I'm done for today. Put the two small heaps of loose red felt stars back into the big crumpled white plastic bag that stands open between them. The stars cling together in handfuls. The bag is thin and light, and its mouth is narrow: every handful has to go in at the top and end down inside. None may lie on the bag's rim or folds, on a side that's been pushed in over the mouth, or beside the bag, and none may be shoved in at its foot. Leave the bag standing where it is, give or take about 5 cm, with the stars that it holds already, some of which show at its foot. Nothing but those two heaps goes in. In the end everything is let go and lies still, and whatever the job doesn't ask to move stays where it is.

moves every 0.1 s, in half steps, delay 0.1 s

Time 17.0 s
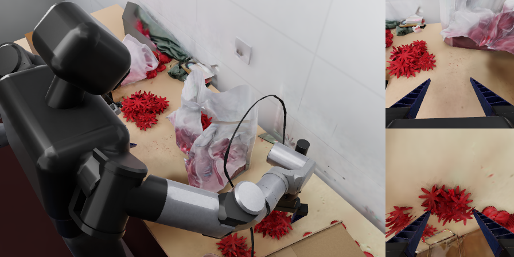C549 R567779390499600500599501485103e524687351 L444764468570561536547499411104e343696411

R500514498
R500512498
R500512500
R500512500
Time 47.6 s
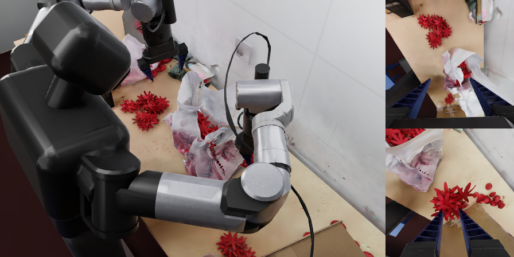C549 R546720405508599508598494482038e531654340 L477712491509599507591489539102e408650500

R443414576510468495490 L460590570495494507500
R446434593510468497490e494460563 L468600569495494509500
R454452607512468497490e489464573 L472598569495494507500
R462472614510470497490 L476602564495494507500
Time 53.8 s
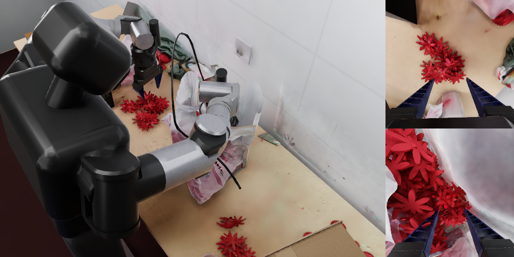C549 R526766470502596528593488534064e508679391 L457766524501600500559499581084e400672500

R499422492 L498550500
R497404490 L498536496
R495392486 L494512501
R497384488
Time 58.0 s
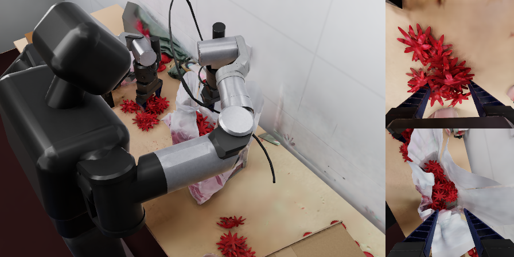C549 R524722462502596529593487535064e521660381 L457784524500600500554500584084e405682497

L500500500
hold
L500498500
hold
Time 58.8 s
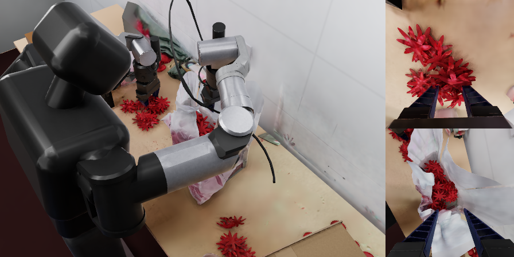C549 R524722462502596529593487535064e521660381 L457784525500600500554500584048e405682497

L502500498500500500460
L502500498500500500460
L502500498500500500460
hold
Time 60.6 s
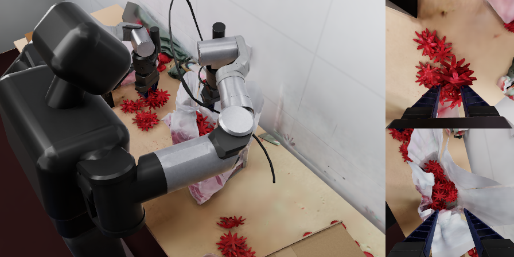C549 R524722462502596529593487535064e521659381 L457773524500600501554500584045e401675499

R501402472500502500540 L500420500
R510416459500520502525 L506400503
R513464449499540506506 L508404495
R516494434497546506500 L512400481502506498490
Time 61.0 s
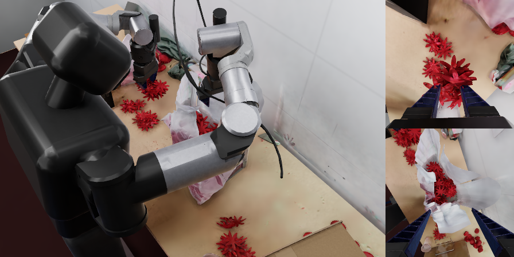C549 R525708456504596528596489525103e523653377 L457758524499600500553500585045e398667501

R517498428497544506500 L519396470504510496490
R517502426495544509500 L529396449504516496490
R517502426495546509500e519480444 L536398434506520495490e498470500
R517502426495546509500e517474442 L541400426508522495490e506476499
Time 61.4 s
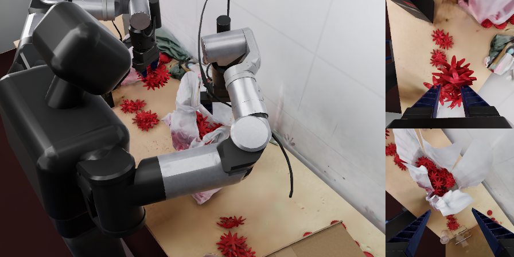C549 R529708441507597523599495491103e528653367 L461737516501600502559498580045e396658502

R521502426495546507500 L539400426507522493490
R517504428497544506500 L539400426507522493490
R516508428495546509500 L540400428508522495490
R512514433495546509500 L553410423508522495490
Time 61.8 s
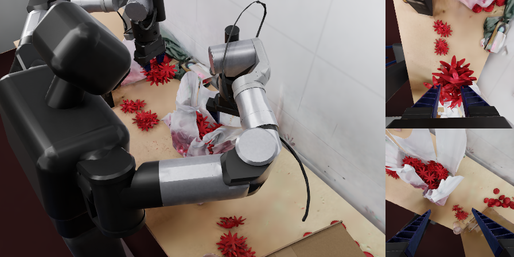C549 R532708427509598517591499458103e530649356 L468717501505600507570492571045e400653501

R510520437495546509500e503484449 L565420422507522493490
R503530442495546509500e502484452 L583444422507522493490
R503538445495546507500 L598464425508522495490e598470469
R493550450495544507500 L604482428506520497490e601470459
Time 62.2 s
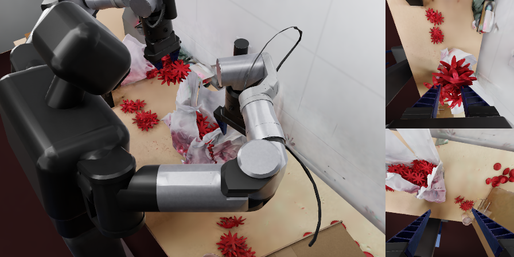C549 R534712415508599511571502430103e531648347 L483703485510599511580486558045e415649498

R490558455495546509500 L604488434508520495490
R488564459495546509500 L606492434508520495490
R488566459495546509500 L606490434506518495490
R486568459495546509500 L607504438506518495490e584484428
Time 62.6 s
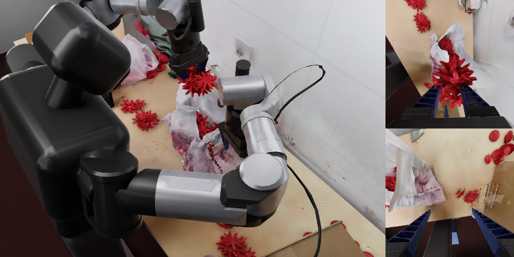C549 R532724406506600506543503410103e531652341 L505701470514598514588481544045e436645488

R486568459495546509500 L605520442508520495490e575490425
R487568463495546509500 L571552467506510497490
R489568465495546507500 L543576488
R492592475496526504500 L519594506
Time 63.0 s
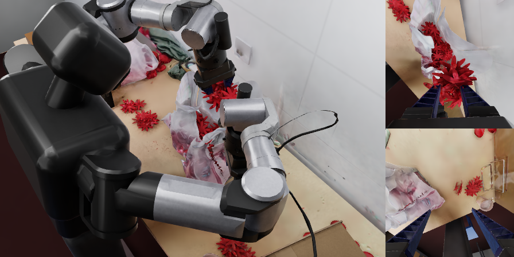C549 R530737399501600502510501400103e531657336 L523707459519597515591477533044e449646475

R494616482498508502500 L511598507
R493578487 L505598512
R495526490 L505598510
L505598512
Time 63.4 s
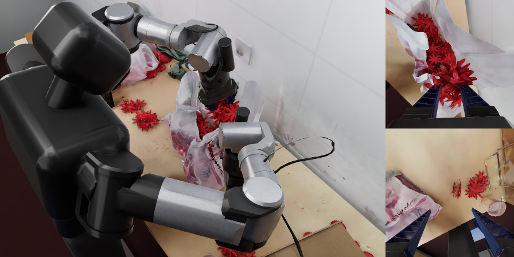C549 R528753396500600500503500400103e531664335 L526727461519597515591477534044e451656475

L505598510
L507598511
L505596512e504564480
L505598514e504566474
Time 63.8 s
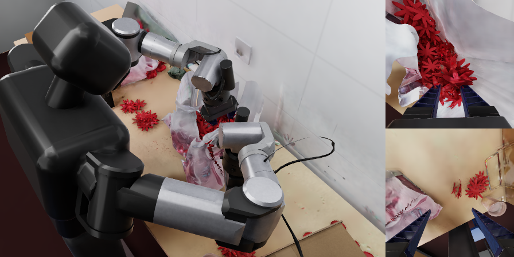C549 R528753397500600500502500400103e531664335 L528746462519597516591477533044e452666472

L505598508
L503558508
L499520506
hold
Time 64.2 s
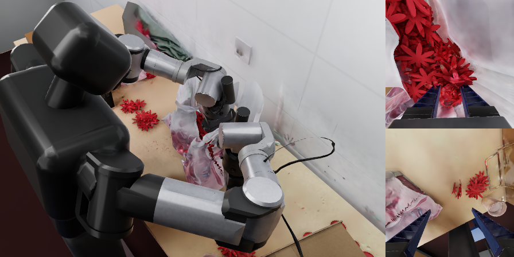C549 R529753397500600500502500400103e531664335 L528761463518597515591478534044e453675468

hold
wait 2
R504502496 L502504504
R505502491 L502508504
R505502489 L500510502
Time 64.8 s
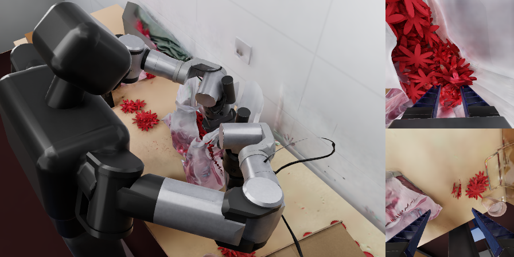C549 R529754396500600500502500400103e531664335 L529761464518597515591477534044e453676467

R503502492 L500510502
R501504492 L500510502
R503504492 L500512504
R503502490 L500514504
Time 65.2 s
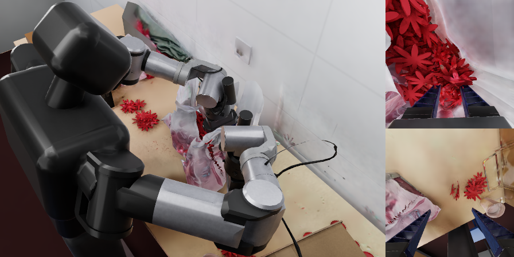C549 R530754394500600500502500400103e530664333 L530763464519597515591477534044e454676466

R503502492 L500512504
R501502492 L500510502
R503504492 L500510502
R503504490 L500512502
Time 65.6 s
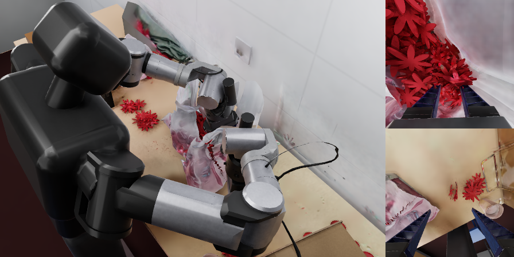C549 R531755393500600500502500400103e530663332 L530764465519597515591477534044e454677465

R503502492 L500512504
R503502492 L500512504
R503502492 L500512502
R503504492 L500512502
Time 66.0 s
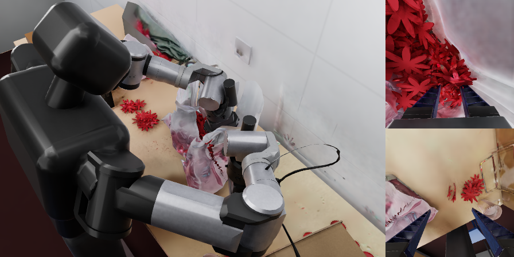C549 R532756391500600500502500400103e530663330 L531766465519597516591477534044e455678463

R501502492 L500510502
R503502492 L500512502
R503502492 L500512502
R503504492 L500512502
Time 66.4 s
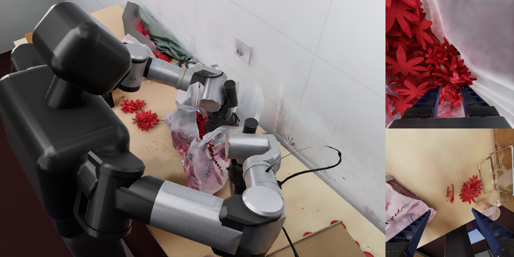C549 R532756389500600500502500400103e530663329 L531768465519597516591477534044e455679461

R503504492 L500510502
R503502492 L500512502
R505502489 L500512504
R505504489 L500514502
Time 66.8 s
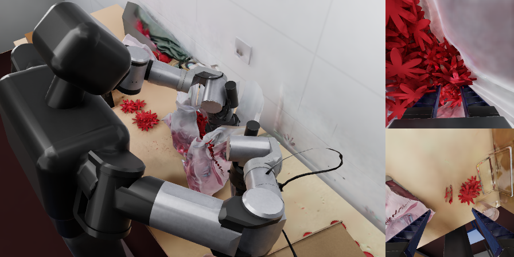C549 R533757388500600500502500400103e529663328 L532770466518597516591477534044e456680459

R500500500 L500500500
R500500500 L500500500
hold
hold
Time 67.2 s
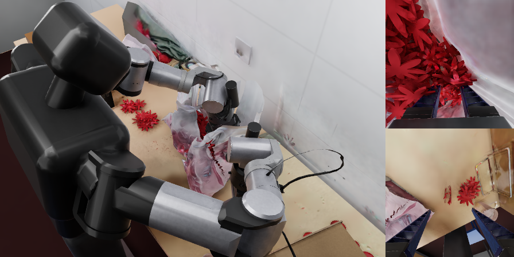C549 R534757387500600500502500400103e529663327 L532770466518597516591477534044e457680458

hold
hold
R488530505500504500461 L498502500500500500520
R477562510500508500461 L498502500500500500520
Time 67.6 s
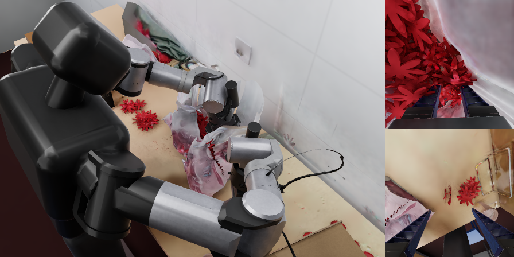C549 R534758387501600501501501400096e529664328 L532770466518597516591477534045e457680458

R476566506500504502475 L498502500500500500518
R490552501500500502494
R500528500 L496476498
R498510500 L493452495
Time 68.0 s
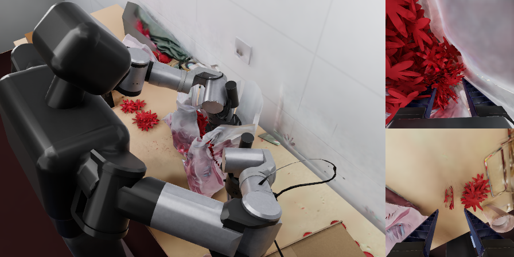C549 R531769388500600501499501400065e529669330 L532770466518597515591478535063e456679459

L495430490
L493422485
L491404485
L488390481
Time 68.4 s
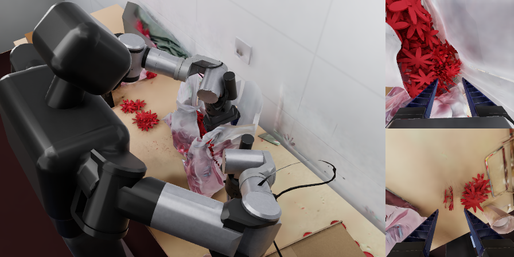C549 R531770388500600501499501400065e529670330 L529756465518597516591478535063e454673468

L490382479
L488384481
L488384483
L488384483
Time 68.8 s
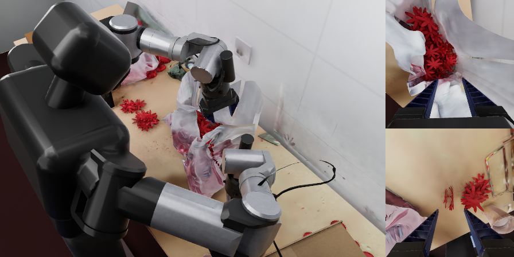C549 R531770388500600501499501400065e529670330 L526734462518597516591478535063e451662474

L495430486e498478504
L501476494e500502500
L498502496
hold
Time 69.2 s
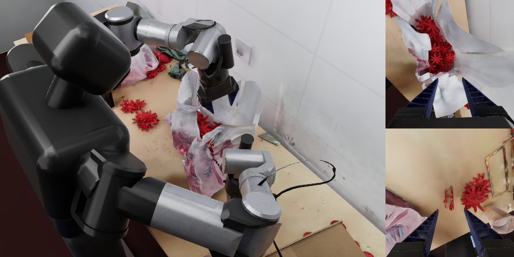C549 R531770388500600501499501400065e529670330 L525722461518597516591477534063e451657475

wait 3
R500506500
R500510500
R498514496
R498514496
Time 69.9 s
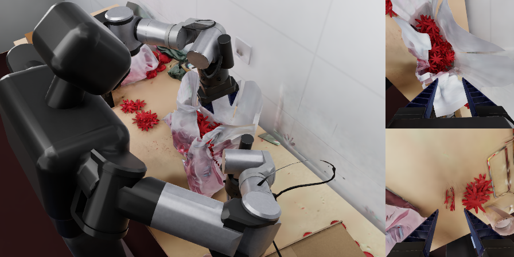C549 R531771389500600501499501400065e529671330 L525722460518597516591477534063e451657475

R498516496
R500514496
R497516494
R498516496
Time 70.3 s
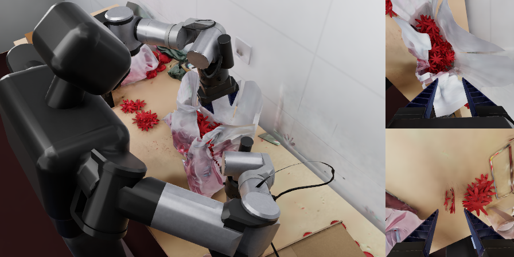C549 R531773389500600501499501400065e528672331 L525722460518597516591477534063e451657475

R498514496
R500514496
R500516496
R497516494
